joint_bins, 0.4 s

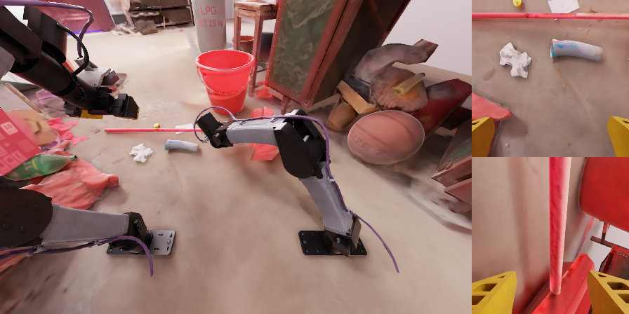R joints 51 135 105 -24 49 -53, 451 41 82, 83 -18 -53, 54 4 84, 57. L joints 13 77 97 -83 6 11, 278 355 300, 46 0 -89, 0 -100 0, 93. Camera -77 9 549, 63 -1 -78, 0 -100 1

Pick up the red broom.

119 139 138 137 121 117 127 128 128 128 128 128 128 255
